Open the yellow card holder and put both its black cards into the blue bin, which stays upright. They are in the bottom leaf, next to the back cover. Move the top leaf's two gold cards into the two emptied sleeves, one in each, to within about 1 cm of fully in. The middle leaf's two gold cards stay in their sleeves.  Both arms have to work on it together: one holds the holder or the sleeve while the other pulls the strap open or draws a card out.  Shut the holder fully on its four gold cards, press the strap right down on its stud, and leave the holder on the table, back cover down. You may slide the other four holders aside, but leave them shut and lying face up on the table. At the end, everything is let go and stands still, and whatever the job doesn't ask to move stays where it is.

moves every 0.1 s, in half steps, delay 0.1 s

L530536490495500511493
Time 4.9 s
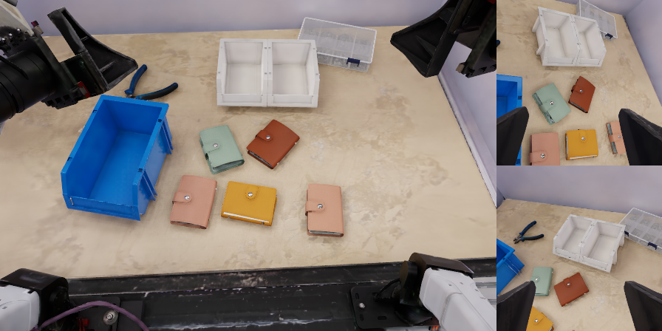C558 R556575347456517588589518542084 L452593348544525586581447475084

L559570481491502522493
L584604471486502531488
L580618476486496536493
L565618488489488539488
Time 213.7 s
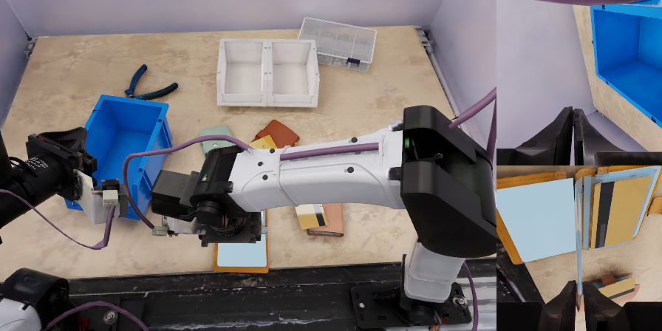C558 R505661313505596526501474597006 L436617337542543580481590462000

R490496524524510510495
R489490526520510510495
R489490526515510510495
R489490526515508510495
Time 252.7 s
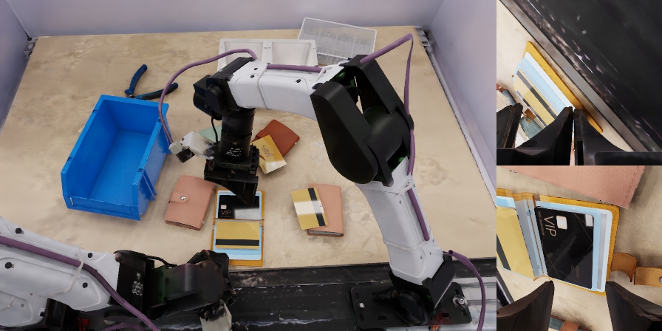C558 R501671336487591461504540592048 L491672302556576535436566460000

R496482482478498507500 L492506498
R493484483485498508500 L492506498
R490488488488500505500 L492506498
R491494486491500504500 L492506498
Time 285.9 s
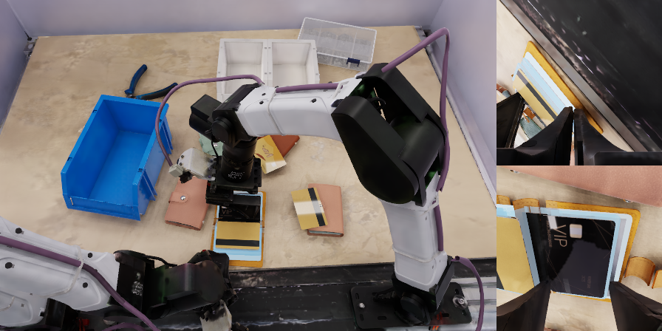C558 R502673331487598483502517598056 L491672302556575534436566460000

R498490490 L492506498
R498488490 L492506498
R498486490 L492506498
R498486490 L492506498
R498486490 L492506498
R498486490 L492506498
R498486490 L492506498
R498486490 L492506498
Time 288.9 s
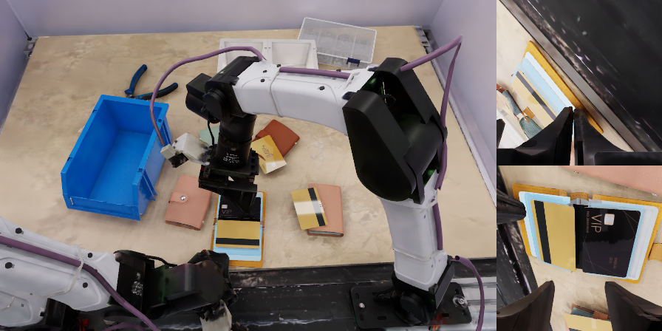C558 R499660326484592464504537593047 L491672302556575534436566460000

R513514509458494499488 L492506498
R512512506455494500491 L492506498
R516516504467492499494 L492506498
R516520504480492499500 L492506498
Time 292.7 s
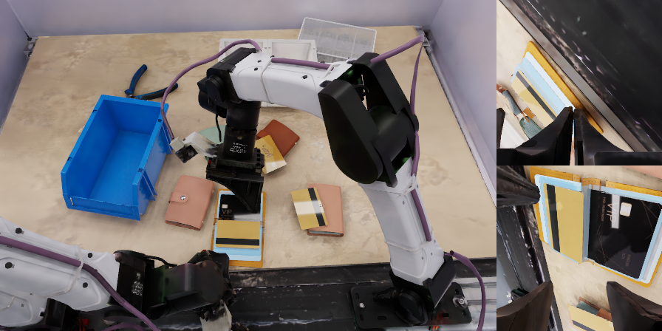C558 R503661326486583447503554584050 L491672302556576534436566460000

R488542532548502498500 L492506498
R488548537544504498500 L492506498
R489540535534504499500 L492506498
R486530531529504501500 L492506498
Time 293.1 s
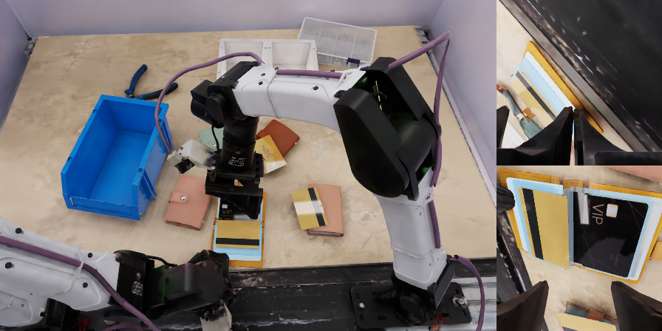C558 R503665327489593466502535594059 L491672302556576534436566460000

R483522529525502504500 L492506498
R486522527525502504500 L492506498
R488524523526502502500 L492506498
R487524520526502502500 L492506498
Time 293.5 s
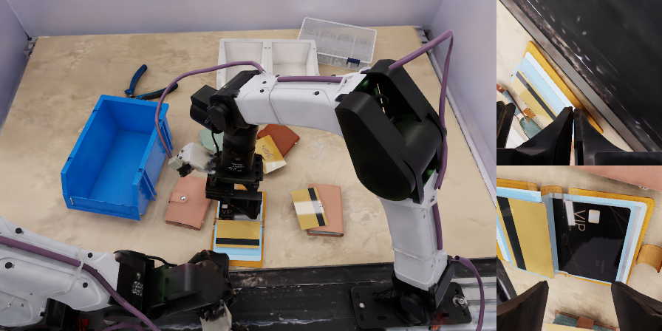C558 R503668329488596474503526596059 L491672302556576534436566460000

R485520521521502502500 L492506498
R485512521519502503500 L492506498
R485508520514502503500 L492506498
R490506515511502501500 L492506498
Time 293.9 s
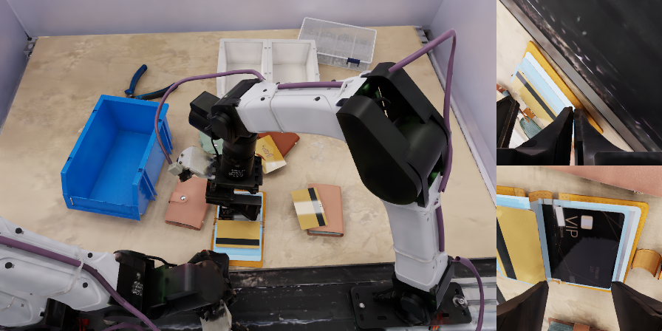C558 R502671330488597481502520598059 L491672302556576534436566460000

R489504512508502502500 L492506498
R490504511508502502500 L492506498
R491504509506500501500 L492506498
R495502506 L492506498
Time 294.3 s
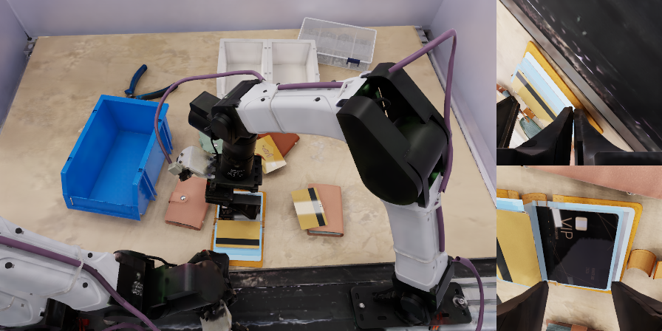C558 R502671331488598483503518598059 L491672302556576534436566460000

R498502504 L492506498
L492506498
L492506498
L492506498
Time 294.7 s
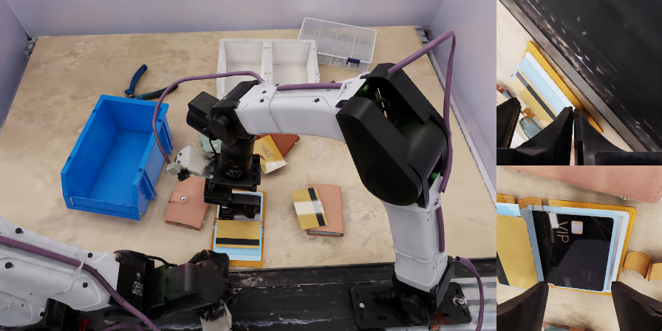C558 R501671331488598485503516599059 L491672302556576534436566460000

L492506498
R500504500 L492506498
R500508500 L492506498
R500512500 L492506498
R500514500 L492506498
R501518498 L492506498
R505520496 L492506498
R505520491 L492506498
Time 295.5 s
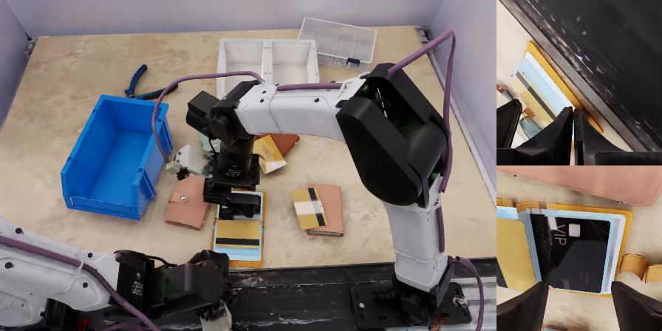C558 R501671332487598485503515599059 L491672302556576534436566460000

R505518489 L492506498
R503514486 L492506498
R504512484 L492506498
R503512481 L492506498
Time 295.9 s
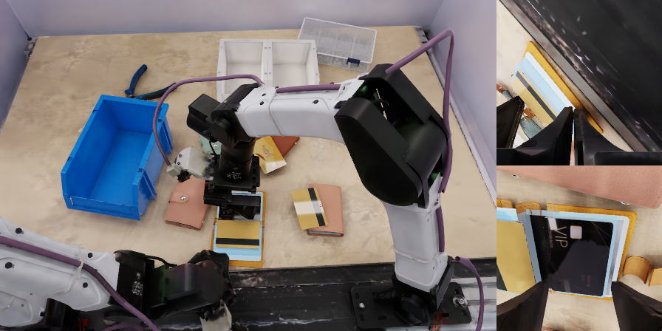C558 R501672331487598485503515599059 L491672302556576534436566460000

R503508481 L492506498
R502506479 L492506498
R503502477 L492506498
R503502477 L492506498
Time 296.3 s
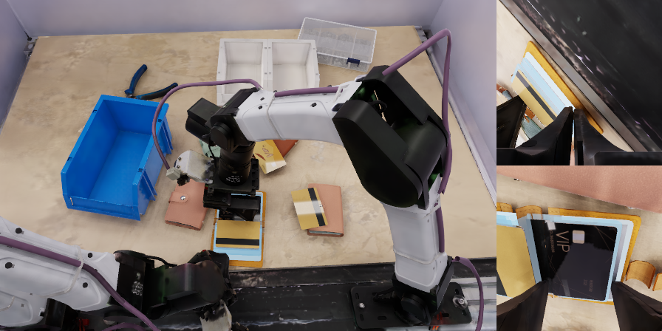C558 R501674331487598487503514599059 L491672302556576534436566460000

R503502477 L492506498
R503500477494500499500 L492506498
R503500477494500499500 L492506498
R503500477493500501500 L492506498
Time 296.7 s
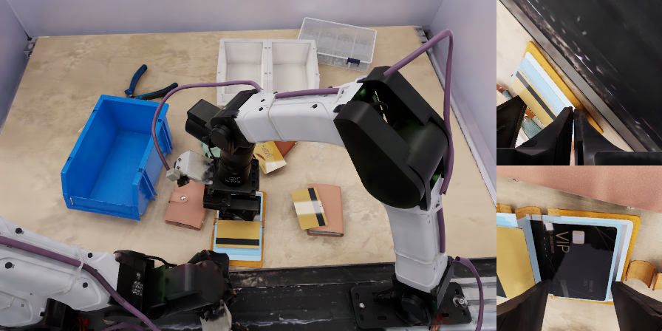C558 R501674331487598488503512599059 L491672302556576534436566460000

R503500477491500500500 L492506498
R503500477491500500500 L492506498
R502500479490500497500 L492506498
R504500479492500498500 L492506498
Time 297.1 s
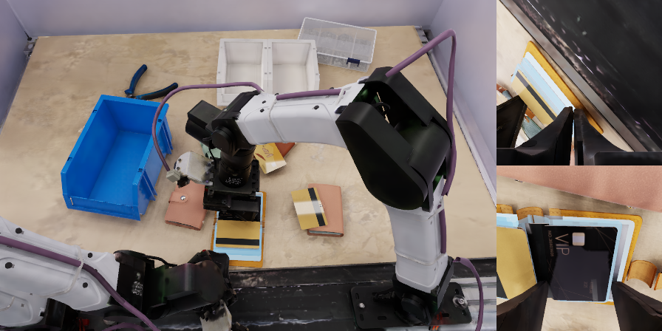C558 R501674330487598489503512599060 L491672302556576534436566460000

R505500487492500498500 L492506498
R504500488494500499500 L492506498
R504500488494500499500 L492506498
R504500488494500499500 L492506498
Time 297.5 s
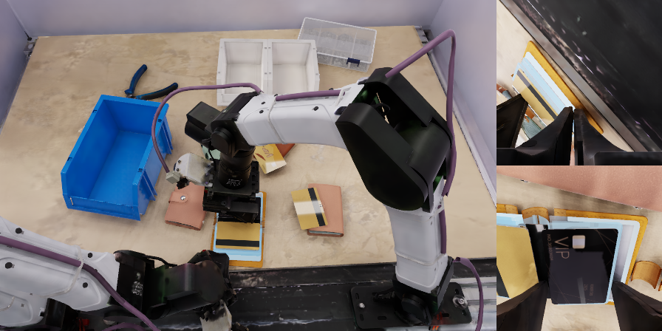C558 R501674329487598488503512599060 L491672302556576534436566460000

R504500488494500499500 L492506498
R504496488492500498500 L492506498
R504492488491500500500 L492506498
R503488490491500500500 L492506498
R503482490491500500500 L492506498
R501478489489500499500 L492506498
R499472488488500501500 L491506500
R497470489487500503500 L491506500
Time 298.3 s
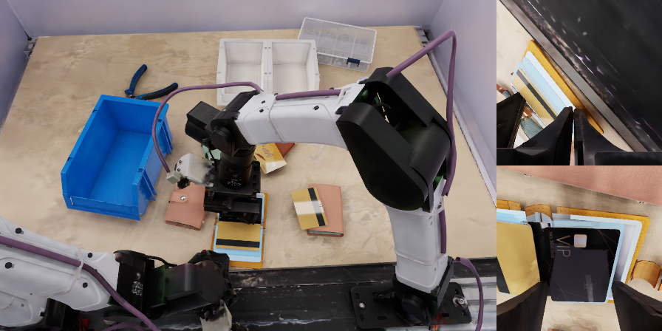C558 R501673329488598487503514599060 L491672302556575534436566460000

R497470489487500503500 L491506500
R495468488485500503500 L489506499
R493468487484500505500 L489506499
R494468486482500504500 L489508499499498506500
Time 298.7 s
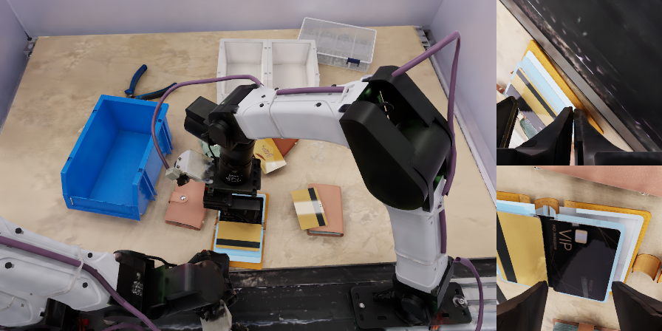C558 R502670328489598484504517599060 L491672302556575534436566460000

R492472485481498506500 L491506500
R493478487484498505500 L491506500
R494486490487498504500 L491506500
R493492492489498503500 L494504499
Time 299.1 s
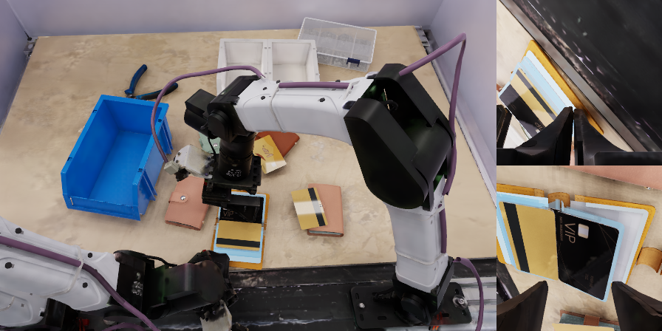C558 R502666327489597479505521598060 L491672302556575534436566460000

R495496493491498504500 L494504499
R494496495492498503500 L494504499
R494498495492498503500 L494504499
R494498495494498504500 L494504499
R494498495494498504500 L494504499
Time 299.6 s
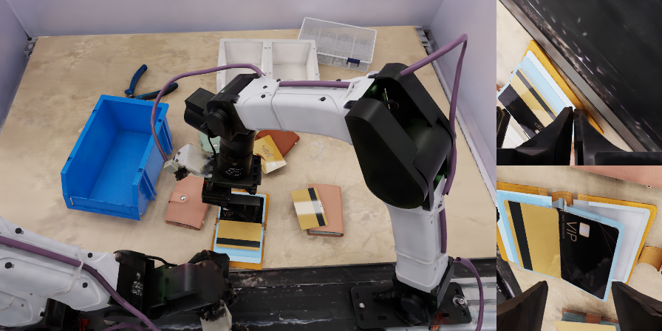C558 R502666327489597478505522597060 L491672302556575534436566460000

R494500495494498504500 L494504499
R495494493487498504500 L493506501
R496488491480498503500 L494504499
R495482488476498503500 L494504499
R495482488471498503500 L493506501
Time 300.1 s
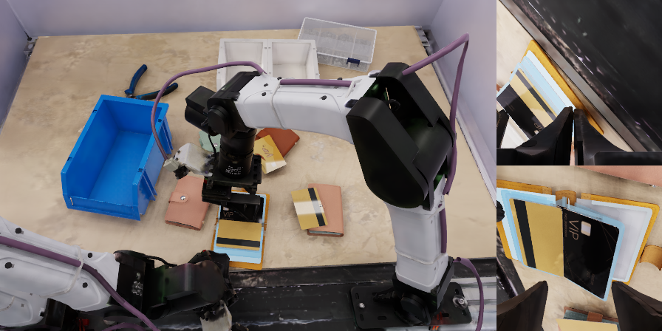C558 R502664326488596476505525597060 L491672302556575534436566460000

R496488491470496502500 L493504501
R497492492467496503500 L493504501
R497492492464496504500 L493504501
R498492490462498503500 L493504501
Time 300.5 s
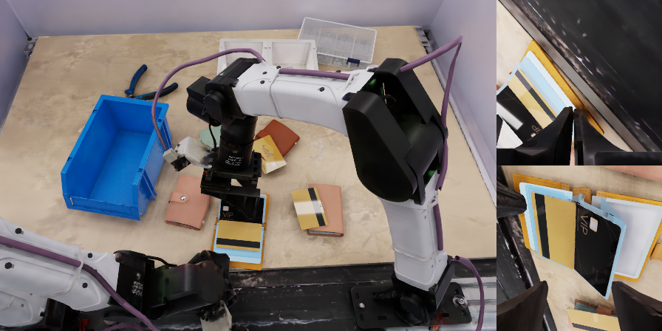C558 R501661325487593464505536593060 L491672302556575534436566460000

R497490487459498506500 L493504501
R498488486454498506500 L493504501
R498492486463498506500 L493504501
R499498488474498502500 L493504501
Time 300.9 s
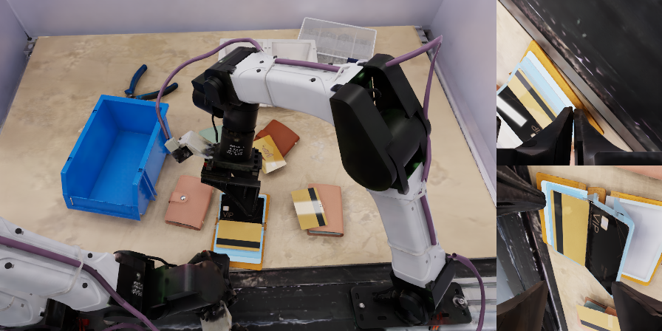C558 R501658322485584448505553584060 L491672302556575534436566460000

R502508514496494503500 L493504501
R500514531509494505500 L493504501
R499520538513492505500 L493504501
R499524542515492506500 L493504501
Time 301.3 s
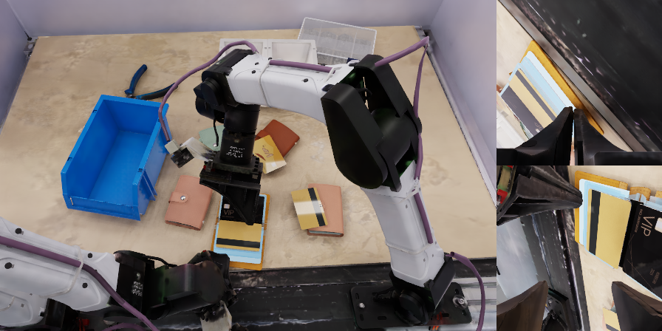C558 R501655317484577438507564577060 L491672302556575534436566460000

R500524540516492504500 L493504501
R503522533513494502500 L493504501
R504516527512496499500 L493504501
R502510519509498500500 L493504501
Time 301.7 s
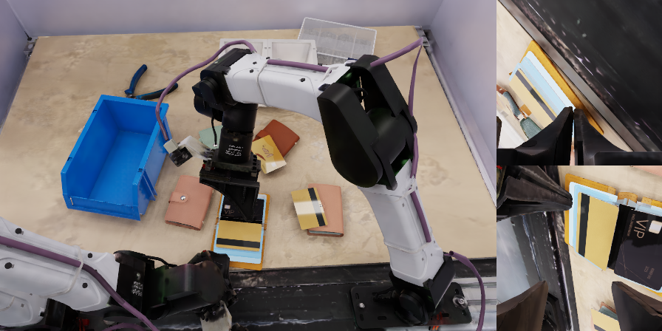C558 R500657320484578440503561579060 L491672302556575534436566460000

R502504510 L493504501
L493504501
L493504501
R500498496 L493504501
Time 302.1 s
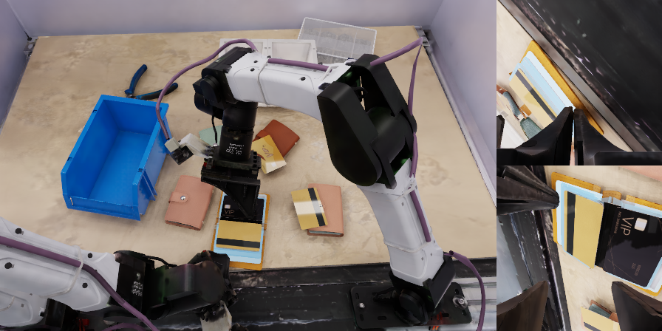C558 R501658322485580443502558581060 L491672302556575534436566460000

R500498496 L493504501
R500498496 L493504501
R500496496 L493504501
R500498496 L493504501
R500498496 L493504501
R500498496 L493504501
R500498496 L493504501
R500498496 L493504501
R502498496 L493504501
R502498496 L493504501
R502498496 L493504501
R501504507512504504500 L493504501
R499510520526504507500 L493504501
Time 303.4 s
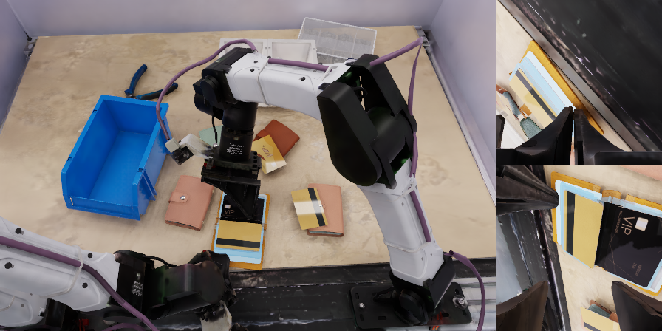C558 R501659322485580443502558581060 L491672302556576534436566460000

R497514532537506510500 L493504501
R490510546549506514500 L493504501
R488518554554506514500 L493504501
R487526552553504511500 L493504501
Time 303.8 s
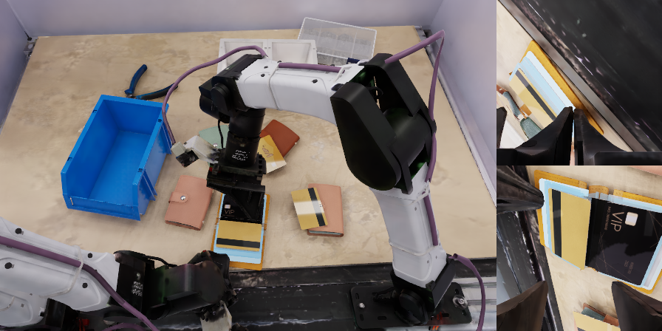C558 R503662324482586452503549587060 L491672302556576534436566460000

R484528544544504507500 L493504501
R483526538539502507500 L493504501
R482520536535502507500 L493504501
R485516533533502506500 L493504501
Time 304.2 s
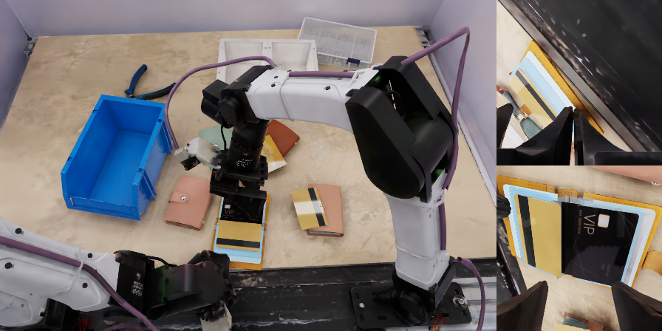C558 R503667327480592467503535594060 L491672302556576534436566460000

R484510532530502507500 L493504501
R484508530529502506500 L493504501
R485504526524500506500 L493504501
R487500525522500505500 L493504501
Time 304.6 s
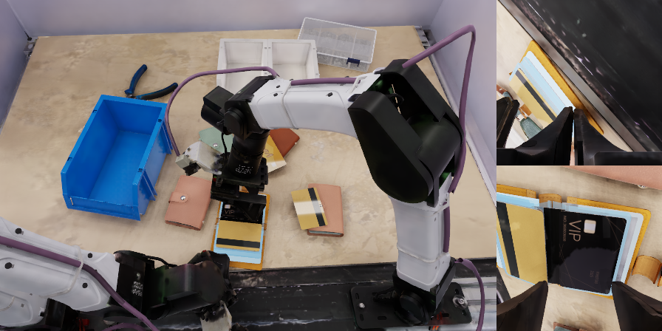C558 R503670329479595475503526596060 L491672302556576534436566460000

R485500524522500505500 L493504501
R486496522520502506500 L493504501
R488494519516502504500 L493504501
R488492519513502505500 L493504501
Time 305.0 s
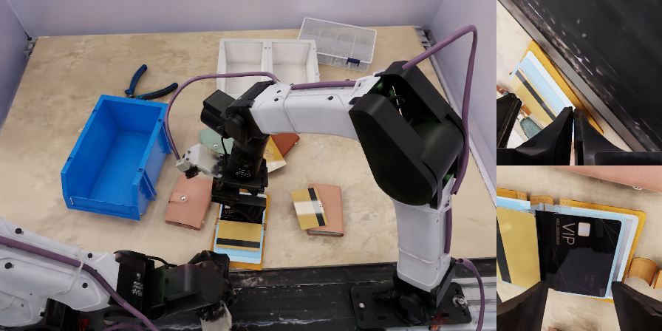C558 R503672329479596479503522598060 L491672302556576534436566460000

R489490517512502504500 L493504501
R490490515512500504500 L493504501
R491490513512500504500 L493504501
R492490512510500503500 L493504501
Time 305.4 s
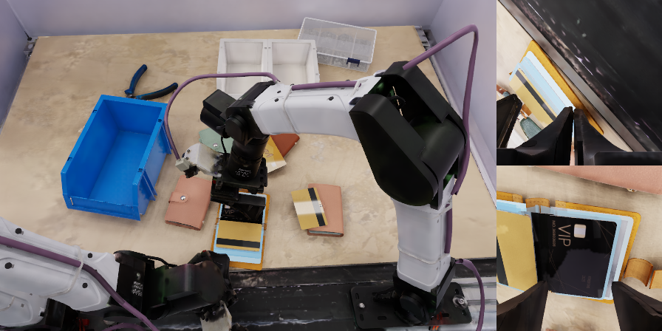C558 R502672330479596481503520598060 L491672302556576534436566460000

R494492508508500502500 L493504501
R497496505 L493504501
L493504501
L493504501
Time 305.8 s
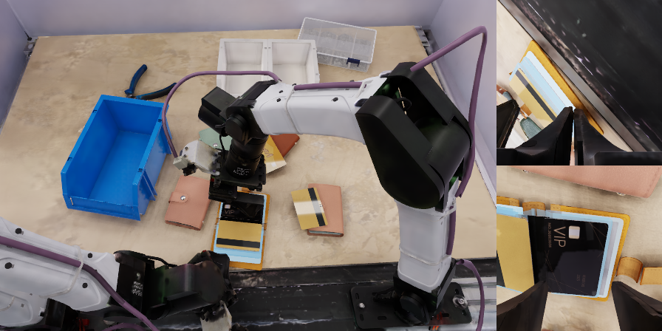C558 R501670332478596485503516599060 L491672302556576534436566460000

L493504501
L493504501
R502504496500504500500 L493504501
R504506493500508500500 L493504501
R507506490500512500500 L493504501
R507506490502512501500 L493504501
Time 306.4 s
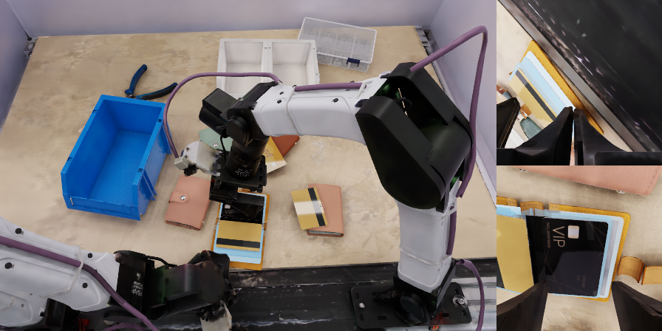C558 R502671331478596486505516599060 L491672302556576534436566460000

R504504493504512502500 L493504501
R503506495504512502500 L493504501
R499508497502508501500 L493504501
R497510501 L493504501
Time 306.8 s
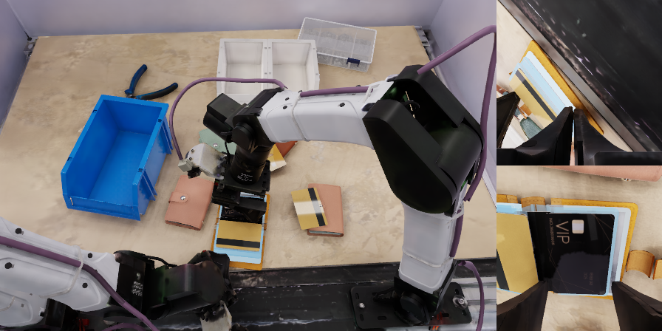C558 R503672329477597488510515598060 L491672302556576534436566460000

R497510501 L493504501
R498512499 L493504501
R500512496 L493504501
R500510491 L493504501
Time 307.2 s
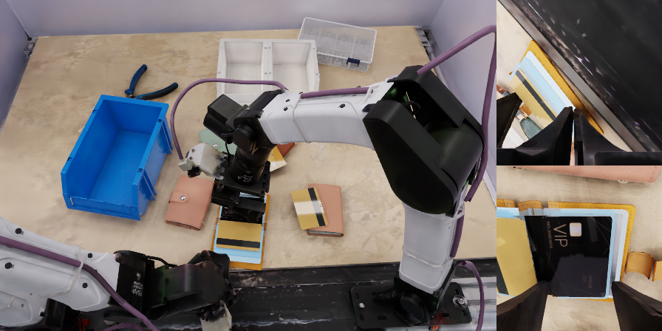C558 R503672330476596489512514598060 L491672302556576534436566460000

R499510488 L493504501
R499508484 L493504501
R500506482 L493504501
R500502478 L493504501
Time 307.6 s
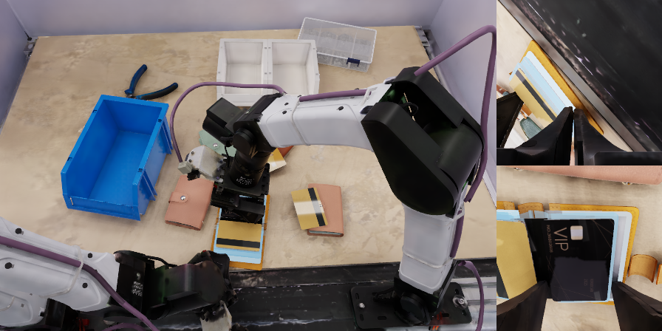C558 R503673329476597490512513598060 L491672302556576534436566460000

R499502479 L493504501
R500502482 L493504501
R500502482 L493504501
R500504482 L493504501
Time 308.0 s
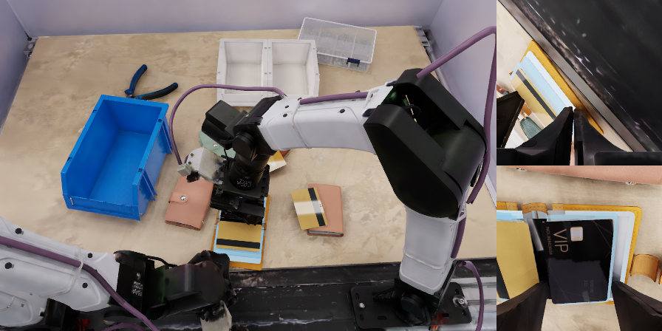C558 R503673329477597491512512599060 L491672302556576534436566460000

R502504483 L493504501
R502502483493500501500 L493504501
R502502483494500499500 L493504501
R501502485494500499500 L493504501
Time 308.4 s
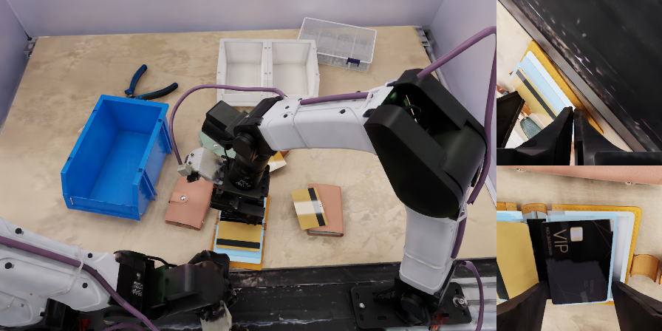C558 R503673329476597492512511599060 L491672302556576534436566460000

R498502486 L493504501
R498502486 L493504501
R498498486493500501500 L493504501
R498492486493498501500 L493504501
R498488486491498500500 L493504501
R500484487491498500500 L493504501
R499480484486498502500 L493504501
R499476484479498501500 L493504501
R498472486472498502500 L493504501
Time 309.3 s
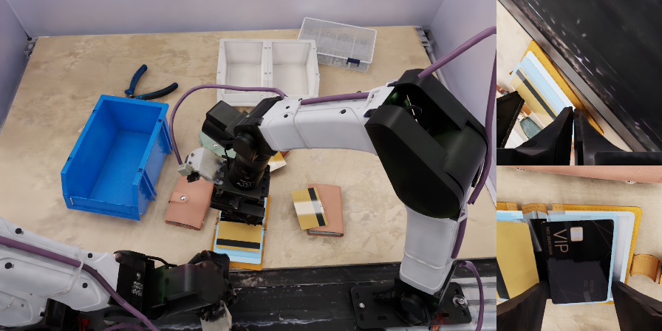C558 R503673328477597492512512599060 L491672302556576534436566460000

R498474486467498503500 L493504501
R498480486464498504500 L493504501
R500490487465496502500 L493504501
R500496487463496501500 L493504501
